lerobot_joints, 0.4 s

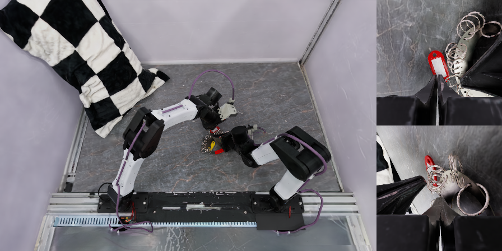R joints 34 96 21 40 5 95, 293 -79 15, 71 39 -58, -53 -24 -81, 0. L joints -45 126 96 -33 16 28, 333 -69 28, 11 -50 -86, -97 -23 1, 0. Camera -167 14 956, 48 3 -88, 1 -100 -3
{"right_j1.pos": 33.7, "right_j2.pos": 96.3, "right_j3.pos": 20.6, "right_j4.pos": 39.9, "right_j5.pos": 5.0, "right_j6.pos": 94.9, "right_grip.pos": 0, "left_j1.pos": -44.7, "left_j2.pos": 126.3, "left_j3.pos": 96.0, "left_j4.pos": -32.7, "left_j5.pos": 15.7, "left_j6.pos": 27.8, "left_grip.pos": 0}

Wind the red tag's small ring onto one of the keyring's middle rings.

{"right_j1.pos": 33.6, "right_j2.pos": 96.8, "right_j3.pos": 20.4, "right_j4.pos": 38.3, "right_j5.pos": 7.1, "right_j6.pos": 94.6, "right_grip.pos": 0, "left_j1.pos": -44.0, "left_j2.pos": 117.7, "left_j3.pos": 79.9, "left_j4.pos": -18.1, "left_j5.pos": 15.8, "left_j6.pos": 26.0, "left_grip.pos": 0}
